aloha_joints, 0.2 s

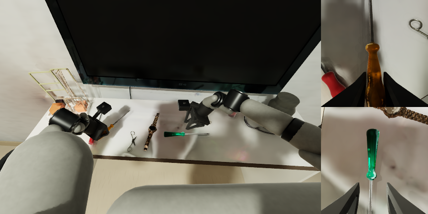R joints -23 41 -39 -106 -11 26 -66, 489 -67 77, -3 50 -86, 100 5 0, 35. L joints 11 56 4 -124 16 56 -38, 473 295 52, 37 -28 -88, -59 -81 1, 22. Torso joints 635. Base. Camera 63 61 628, 70 -1 -72, -2 -100 0
[0.190, 0.974, 0.061, -2.159, 0.276, 0.977, -0.662, 0.25, -0.396, 0.713, -0.679, -1.848, -0.191, 0.462, -1.153, 0.39, 0.635, 0.000, 0.000, 0.000]

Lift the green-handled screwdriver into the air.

[0.196, 0.932, 0.121, -2.138, 0.306, 1.040, -0.622, 0.00, -0.356, 0.685, -0.679, -1.766, -0.226, 0.416, -1.119, 0.40, 0.635, 0.000, 0.000, 0.000]
